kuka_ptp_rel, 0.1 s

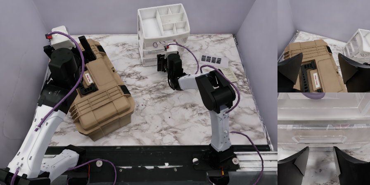R joints 24 124 68 39 13 3, 538 -113 50, 94 16 -31, 17 -98 1, 58. L joints -19 59 68 -15 -28 -14, 343 264 384, 98 16 -8, 17 -97 18, 87. Camera -165 41 952, 49 -1 -87, -2 -100 0

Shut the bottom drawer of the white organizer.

R: PTP_REL {A1 -0.01, A2 0.11, A3 0.10, A4 0.02, A5 -0.01, A6 0.01}
R: GRIP(58.1)
